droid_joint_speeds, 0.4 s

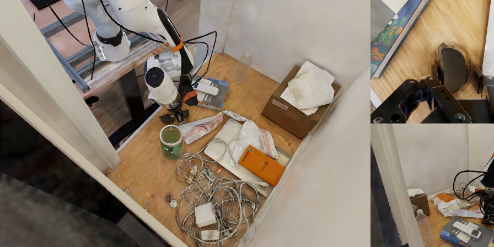R joints -18 27 17 -137 33 166 79, 503 14 12, 10 27 -96, 92 -40 -1, 46. Camera 917 -361 997, -34 32 -88, 67 74 2

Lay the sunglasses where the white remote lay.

[0.03, -0.23, -0.04, -0.07, -0.04, -0.14, 0.08, 0.33]
